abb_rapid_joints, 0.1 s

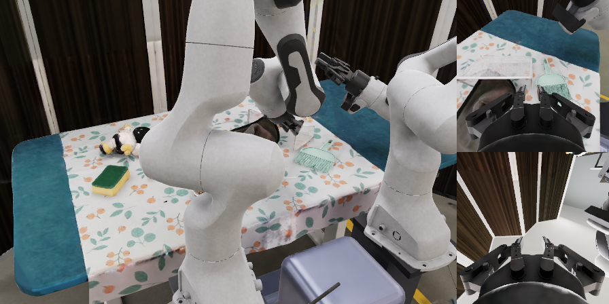R joints 73 -52 -117 -145 78 106 -31, 477 -312 280, 64 63 45, -70 71 1, 44. L joints -39 20 -11 -127 -123 172 92, 403 -171 101, 27 -57 -78, -90 -43 0, 27. Camera -557 458 747, 77 -33 -54, -40 -92 0
T_ROB_R: MoveAbsJ [72.7,-51.9,-116.7,-145.0,77.9,106.3,-30.9], vmax, fine, tool0;
T_ROB_R: g_MoveTo 43.7;
T_ROB_L: MoveAbsJ [-38.7,19.7,-10.8,-127.5,-122.7,172.0,92.2], vmax, fine, tool0;
T_ROB_L: g_MoveTo 26.6;

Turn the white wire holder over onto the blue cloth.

T_ROB_L: MoveAbsJ [-41.3,25.0,-8.6,-122.1,-126.8,172.4,95.9], vmax, fine, tool0;
T_ROB_L: g_MoveTo 26.9;
